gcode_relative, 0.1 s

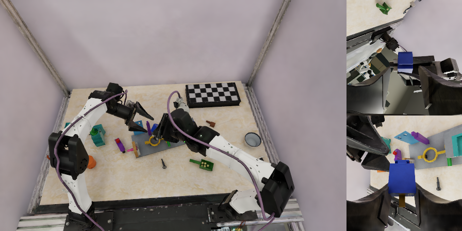R 286 -11 249, 64 51 -57, 7 -78 -62, 42. L 336 39 246, -15 -86 -50, 57 -48 66, 58. Camera -131 -43 983, 56 -3 -83, -6 -100 0

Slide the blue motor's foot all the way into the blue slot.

T1 G91 G1 X8.6 Y-13.1 Z-1.3 A0.2 B2.8 C-2.4 S0.0
T2 G91 G1 X-2.8 Y9.2 Z-2.2 A1.7 B-2.9 C1.1 S58.2
